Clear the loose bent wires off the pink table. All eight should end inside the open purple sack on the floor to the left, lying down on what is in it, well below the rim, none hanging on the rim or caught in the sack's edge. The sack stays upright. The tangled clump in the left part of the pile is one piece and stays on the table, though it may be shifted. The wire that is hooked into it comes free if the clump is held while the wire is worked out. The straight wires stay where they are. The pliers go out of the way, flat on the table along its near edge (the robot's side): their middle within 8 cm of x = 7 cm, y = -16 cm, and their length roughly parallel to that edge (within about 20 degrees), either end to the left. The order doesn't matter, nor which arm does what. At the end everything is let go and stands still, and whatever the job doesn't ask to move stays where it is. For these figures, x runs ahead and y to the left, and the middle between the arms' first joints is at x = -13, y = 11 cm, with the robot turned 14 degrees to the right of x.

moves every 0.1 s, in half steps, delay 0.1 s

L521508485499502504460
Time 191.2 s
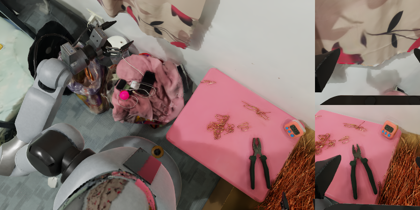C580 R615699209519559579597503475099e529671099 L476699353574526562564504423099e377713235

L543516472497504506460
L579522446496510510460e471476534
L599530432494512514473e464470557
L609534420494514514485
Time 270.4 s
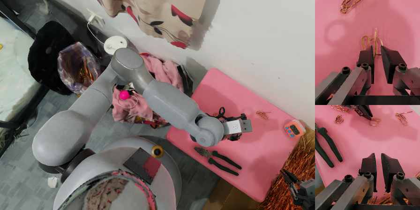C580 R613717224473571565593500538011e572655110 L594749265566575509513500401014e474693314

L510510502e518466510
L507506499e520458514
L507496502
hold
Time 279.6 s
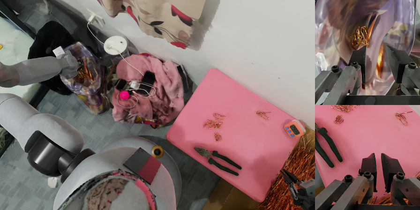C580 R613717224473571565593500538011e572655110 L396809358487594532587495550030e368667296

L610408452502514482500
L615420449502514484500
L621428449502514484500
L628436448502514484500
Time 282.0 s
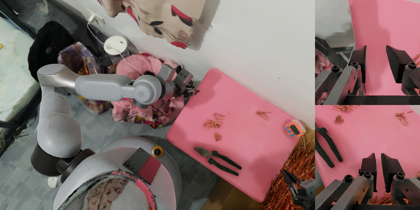C580 R613717224473571565593500538011e572655110 L548738304568572516560459431030e412708306

L627502452527542499500
L628510454525542500500e618472541
L625514459527540502500e621456544
L625514462531540500500
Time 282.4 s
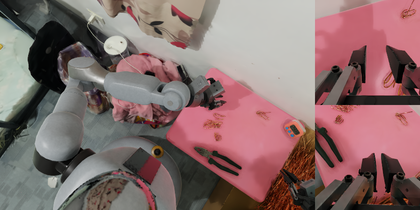C580 R613717224473571565593500538011e572655110 L575737293573568507533475409030e437707312

L625516459530542502500
L608518465525536503500e611438520
L594514479521528502500e596430518
L565512490517520500500
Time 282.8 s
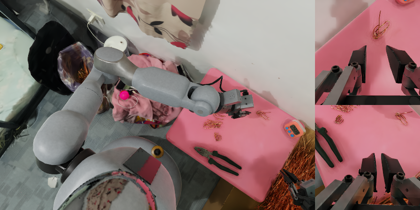C580 R613717224473571565593500538011e572655110 L600738282574567498504493400030e460697317

L545510495513512502500
L523510500506506503500e528468506
L507504502e511476509
L500502508
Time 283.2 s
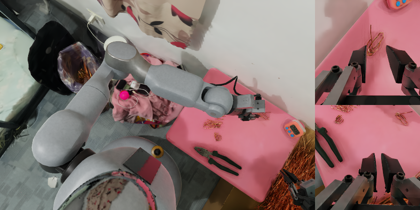C580 R613717224473571565593500538011e572655110 L608739280574567496495500400030e470690318

L499504504
L499504504
L499504504
L500502503
hold
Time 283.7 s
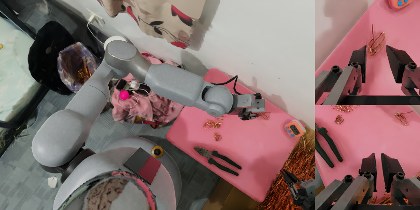C580 R613717224473571565593500538011e572655110 L608740281574568497495500400030e470689318

hold
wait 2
L516516499500498500484
L530530499500498500484
L534540495500500500489e535480493
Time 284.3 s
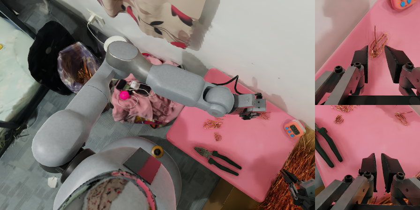C580 R613717224473571565593500538011e572655110 L610741281574567497496500400021e472689318

L534540500e537472495
L525528506
L517522503
L511512500e517478500
